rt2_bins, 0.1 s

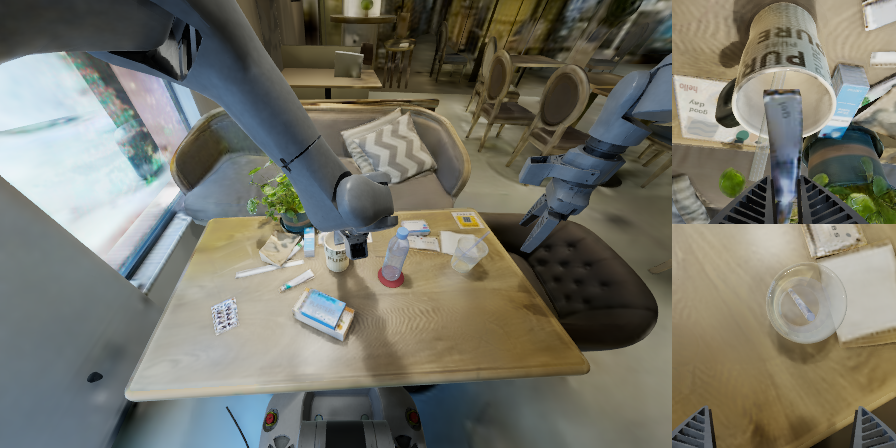R 472 -489 233, 0 0 -100, 88 -48 0, 94. L 547 14 208, 65 14 -74, -22 98 0, 16. Base. Camera 58 23 685, 71 0 -70, -1 -100 0

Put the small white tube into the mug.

0 128 128 128 128 128 128 52 127 128 118 128 128 128 228 128 128 128
